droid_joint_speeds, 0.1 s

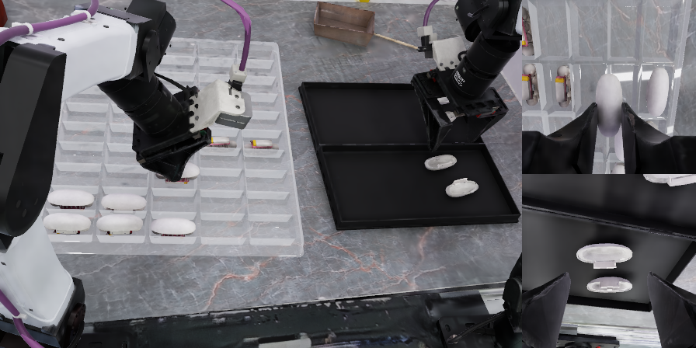R joints 1 104 76 -55 0 -13, 326 -304 70, 12 1 -99, 24 -97 2, 76. L joints -21 84 56 -48 31 67, 242 149 91, 1 -56 -83, -100 3 -3, 22. Camera -266 190 713, 61 -20 -77, -12 -98 16

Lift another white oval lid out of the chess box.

[0.00, 0.00, 0.00, 0.00, 0.00, 0.00, 0.13, 0.02, 0.01, 0.00, 0.01, 0.01, 0.01, 1.00]
